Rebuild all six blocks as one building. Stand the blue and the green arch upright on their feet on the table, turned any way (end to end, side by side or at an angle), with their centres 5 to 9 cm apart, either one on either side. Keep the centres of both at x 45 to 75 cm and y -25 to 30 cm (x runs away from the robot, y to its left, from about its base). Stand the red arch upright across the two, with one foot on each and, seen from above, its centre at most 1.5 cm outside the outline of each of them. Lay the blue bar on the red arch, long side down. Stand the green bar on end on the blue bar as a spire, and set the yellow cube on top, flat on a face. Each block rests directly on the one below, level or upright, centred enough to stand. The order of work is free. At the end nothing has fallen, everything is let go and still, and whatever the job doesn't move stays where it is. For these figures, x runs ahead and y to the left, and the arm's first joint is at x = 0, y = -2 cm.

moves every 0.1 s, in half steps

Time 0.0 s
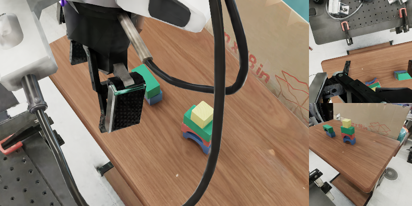C559 R482601311481598494458498591088e392505261

R508508506499512498468
R518518513501522496468
R534536525503530495471
R542546531503534495482
R530532525501522498492
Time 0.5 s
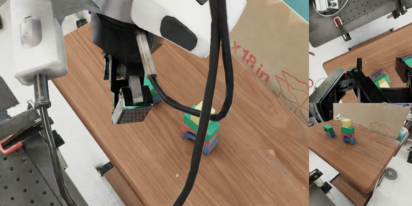C559 R489608315483599498479498598056e398505264

R530528525499520496500
R537532529500528494500
R537538527501524496500
R537542527501524498500
R540534530501530496500
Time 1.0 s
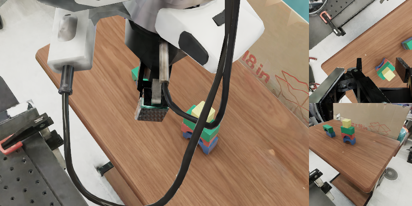C559 R497617321487599502502498600057e407506270

R533532528499524496500
R535540527499522496500
R541538528498528494500
R534536525499524496500
R535540527499522496500
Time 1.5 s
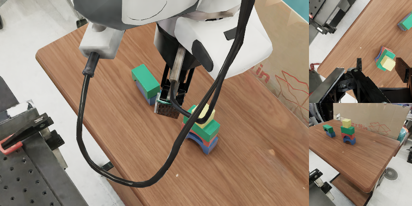C559 R506627328491600503525499597057e417508276

R541538528498528494500
R534534525499524496500
R532540526497522497500
R534532524497524497500
R531534522497522497500
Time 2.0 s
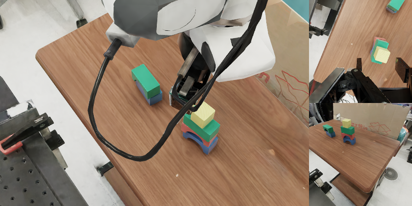C559 R514637334495600503546499589057e426512282

R521524515497512497500
R517516510497512497500
R515512510499518496500
R518518511499516498500
R513518509498512499500
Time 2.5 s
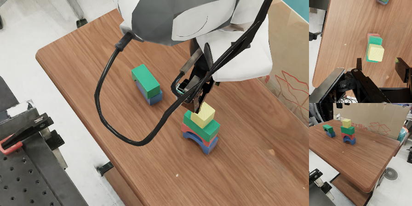C559 R518642337497600502558500582057e431515285

R510512507498510499500
R508506506498508499500
R507510504497514497500
R509510504497522497500
R507514504496524495500
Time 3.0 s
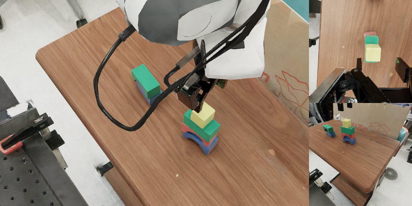C559 R520644338499600501569500572057e433517287

R505508503497514497500
hold
hold
hold
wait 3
R499514498
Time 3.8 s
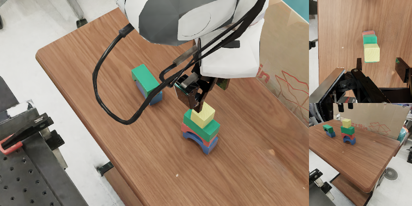C559 R520645338500600500572500569057e434517288

R497528497
R497540497502498499500
R498540499
R498536499
R498536501500498500500
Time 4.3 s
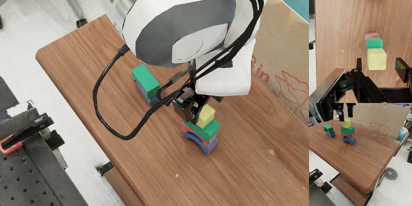C559 R519654337500600499571500570057e436520290

R500532500
R500528500
R502516501502498499460
R502510499502498499460
R500504500502500499460
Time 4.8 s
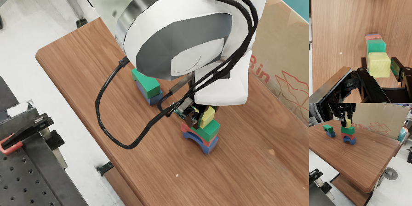C559 R520659337500600499570500571038e439522291

R498502501501500502460
R499502502501500502467
R499500502501500502472
R500488500502498499472
R499474496502498499472
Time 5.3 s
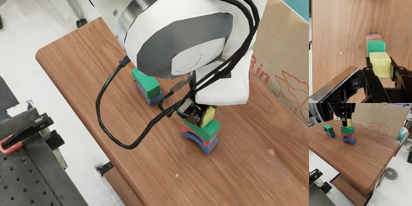C559 R520658337500600500570500571029e438521291

R493466467
R483468442501498502490
R489482453
R490502457
R486520452
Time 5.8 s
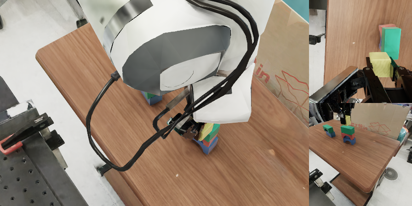C559 R518653328500600500569500572029e434517286

R486524437500498500490
R490526443
R488532451
R489540453500498500490
R492548459
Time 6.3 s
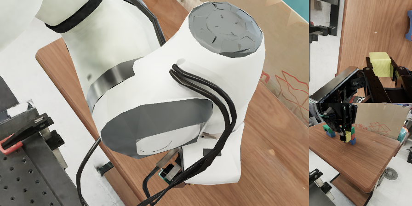C559 R514662312500600500568501573029e436517283

R494548473
R495550476502498499490
R498534480
R499524490
R497522497
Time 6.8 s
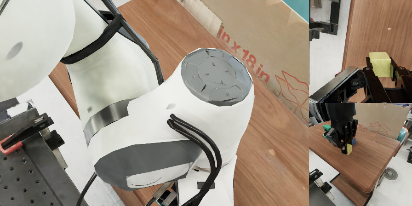C559 R514671307500600500568500574029e441520283

R498526499
R501522496500498500490
R501514498
R500510500
R500512500
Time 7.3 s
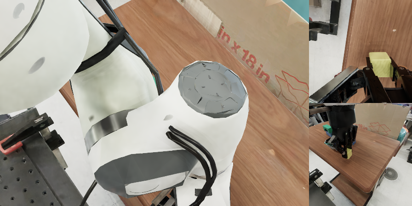C559 R513676306500600500567500574029e444523285

R500514500
R502516499500498500490
R502510501
R501504502
hold
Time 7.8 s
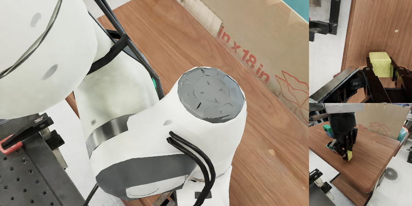C559 R513679306500600500566500575029e445524285

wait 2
R500504500
R500510500
R500512500
R502512499
R502506501499500498528
R502502501499500498528
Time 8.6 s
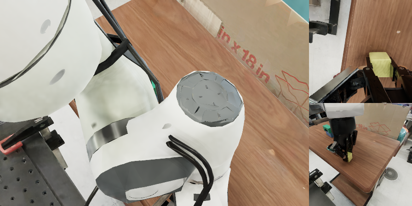C559 R513681306500600500566500575033e446525286

R500502500500500500528
R499502498500500500519
R501488498494500493509
R501474502488500489500
R495446510482502482500
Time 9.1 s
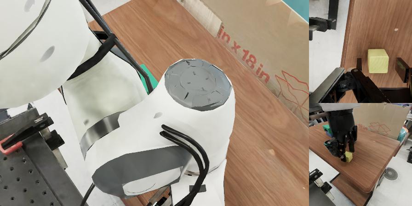C559 R514677307506600495566500575056e442523289

R494428514482502480500
R495420524481502478500
R493424535479502479500
R495434554479502479500
R493442562479502479500
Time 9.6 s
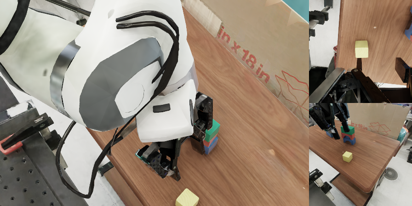C559 R512659318524595479567500574056e426516294

R495458564482502480500
R497468561482502480500
R499480546485502485500
R501490548488502487500
R504494549488502487500
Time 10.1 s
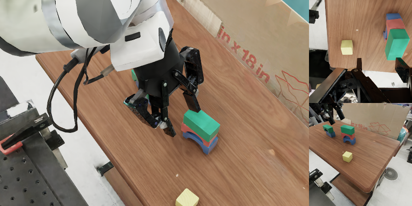C559 R511653332536587467568500574056e420517301

R502496549488502487500
R500498535491502492500
R504502522493500491500
R507504517493500491500
R503506524491500490500
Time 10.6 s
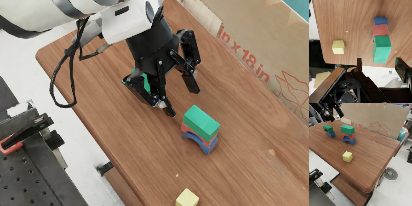C559 R511653340543581460568500574056e418521309

R502504522491502492500
R504502515494502493500
R505502509496500495500
R506506505493500491500
R509510502488502487500
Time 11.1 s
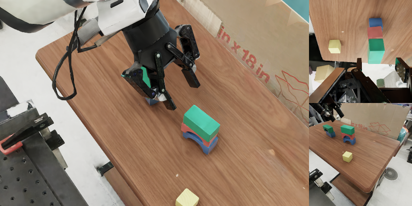C559 R512654343548576455568500573056e416524315

R509512502485502485500
R505506503491500490500
R504496501
R503492497
hold
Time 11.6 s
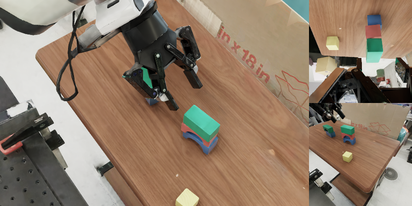C559 R513655343552570451569500573056e415527319

hold
hold
hold
R509510493
R515520485
R522528481
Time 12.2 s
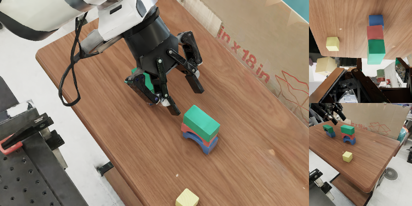C559 R515658341551570451569500573056e416528320

R522528483
R521524486
R521524486
R519522486
R518520489
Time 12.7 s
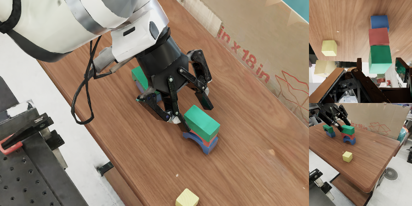C559 R519664337551571451569500573056e419532322

R513512494500498500460
R509508495500498500460
R504502499500500500460
R502502499500500500460
R502502499500500500468
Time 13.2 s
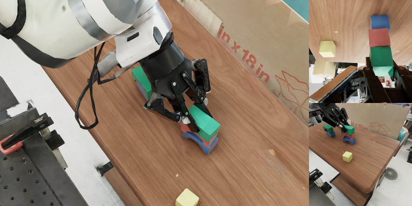C559 R520665336552571452568500573029e420533323

R502502499500500500472
R500488500500500500472
R499476498500500500472
R494466495512500511490
R487466491522500525490
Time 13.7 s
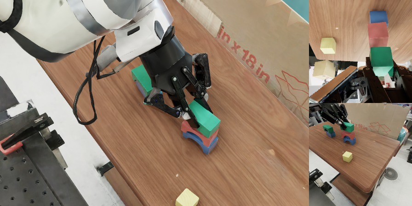C559 R519661336548575455568500573029e420529318

R485474484528502532490
R482482480527502530490
R471498486527500530490
R468502484528500532490
R476504480528502532490
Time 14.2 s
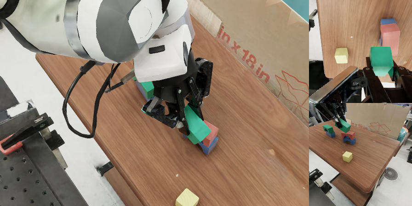C559 R514658331525594476569500572029e426519300

R474510482527502530490
R471516487529500529490
R473514487529500529490
R477514486529500529490
R478516488529500529490
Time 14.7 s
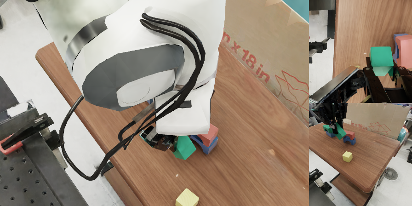C559 R508661326500600500570500571029e432517290

R477518492529500529490
R481518491529500529490
R483520492529500529490
R484522494531500528490
R486522494531500527490
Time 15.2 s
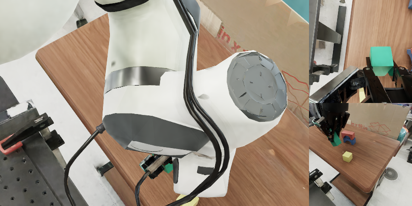C559 R502667323475594525571501571029e440520285

R488520495528502525490
R494512500517500516490
R497510503515500515490
R493510506515500515490
R496514499517500516490
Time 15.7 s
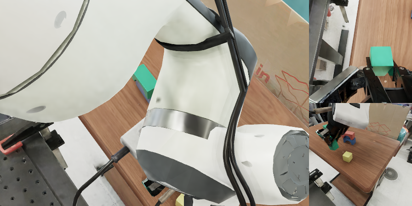C559 R500671322461583539571501570029e449526282

R498512494515500510490
R497508505516500512490
R498508507519502515490
R501512504520502519490
R504508499513500511490
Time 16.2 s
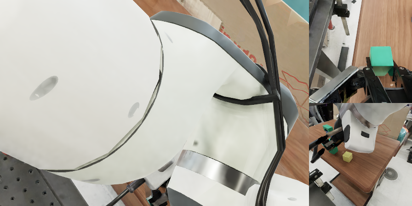C559 R499674321451571550572501569029e456533279

R504500505
R501494510
R499496504
hold
hold
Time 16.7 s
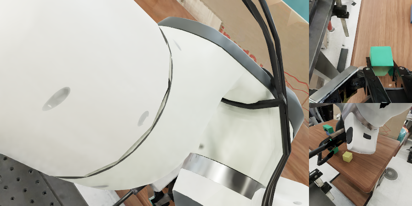C559 R499674321451571551572500570029e457534278

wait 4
R498506501
R498512501
R500514500
R502512501
R505506503501502502528
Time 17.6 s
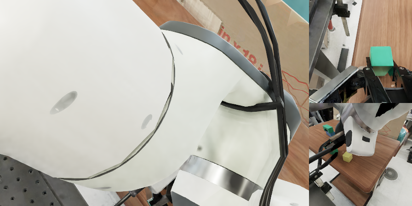C559 R499675321450571550571500570029e458534278

R505504503501502502528
R502504501501500502528
R502502501502500499519
R507490496493504491509
R512478490485506485500
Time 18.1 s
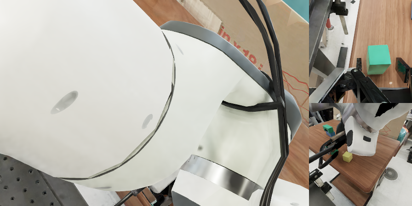C559 R500676321452572550572500569057e458534278

R511448487477508479500
R513432486473508479500
R512424513472510477500
R504424543473510479500
R492458567476508482500
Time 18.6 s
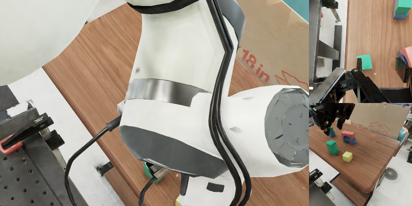C559 R503657326473590535578500562056e438518281

R485490565479506485500
R486510560482506487500
R493506541487504491500
R490502546487504491500
R491506548485506490500
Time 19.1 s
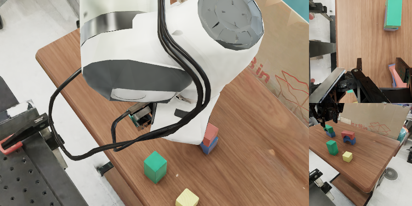C559 R500657340483596523581500559056e432516287

R485510569479506485500
R486510552487504489500
R495512541485506490500
R500512537485506490500
R489514557482504489500
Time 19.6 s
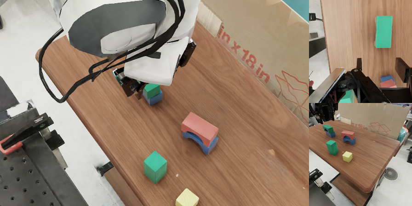C559 R497660354494599509583500555056e430518295

R491512542487504491500
R503508518490504495500
R503506518493504496500
R496510522493502496500
R497510520493502496500
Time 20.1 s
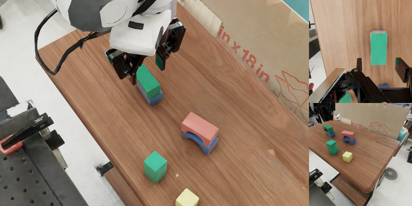C559 R495662361499600502585500553056e429520301

R501506512495502497500
R501502510
R500506508
R500510508
R501512510
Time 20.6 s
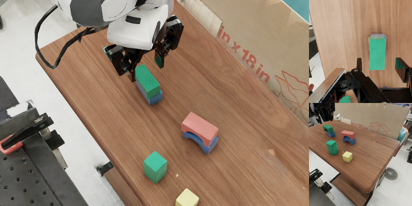C559 R495663363499600500585500552056e429522303

R500508508
R501504504
hold
hold
R501516502
R501530502
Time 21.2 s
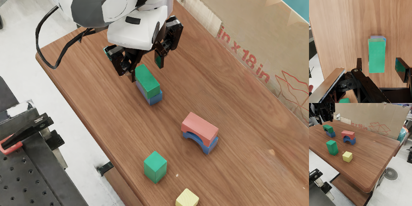C559 R494665364499600500585500552056e430523304

R501540502499498498500
R501536504
R502528501
R502524501
R501518504500498500460
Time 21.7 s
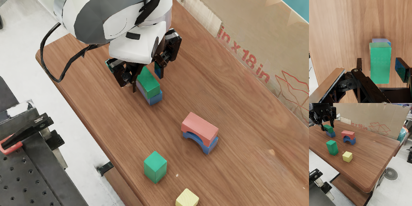C559 R495673363500600500585500553054e433527308

R501510504501498502460
R501502502501500502460
R500500500500500500460
R499502502500500500468
R499502502500500500472
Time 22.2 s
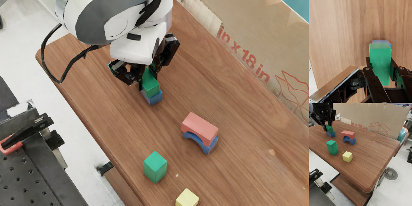C559 R495674364500600500585500553029e433527308

R502488499500500500472
R502474499500500500472
R509446489
R517432479
R538430458500494500490
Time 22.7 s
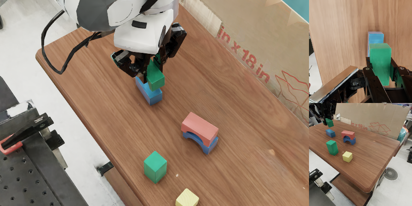C559 R497665362500600500585500553029e431523304

R551438446500490500490
R554454443500490500490
R545462454498492501490
R536470465498492501490
R541468461500492500490
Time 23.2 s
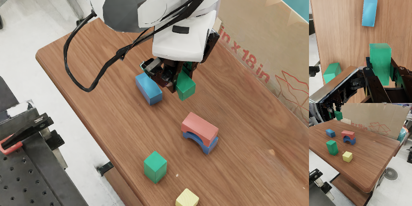C559 R510652349500600500580500560029e431519296

R545466456500492500490
R542468457500494500490
R541472461500492500490
R542472459500492500490
R544472456499494502490
